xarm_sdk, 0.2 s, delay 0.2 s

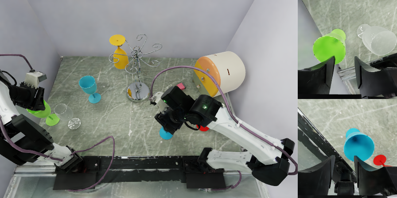R 138 -117 209, 27 36 -89, 82 -58 1, 43. L 230 468 200, 40 -16 -90, -36 -93 1, 44. Camera -124 -4 854, 52 -4 -86, -1 -100 4
right.set_servo_cartesian([137.8, -116.6, 209.4, 179.4, -26.6, 55.0])
right.set_gripper_position(417)
left.set_servo_cartesian([230.4, 468.2, 199.9, 179.4, -25.5, -20.9])
left.set_gripper_position(431)

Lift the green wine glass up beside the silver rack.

right.set_servo_cartesian([137.6, -116.7, 209.3, 179.4, -26.6, 55.0])
right.set_gripper_position(425)
left.set_servo_cartesian([239.1, 466.5, 161.9, 179.4, -25.9, -20.2])
left.set_gripper_position(426)
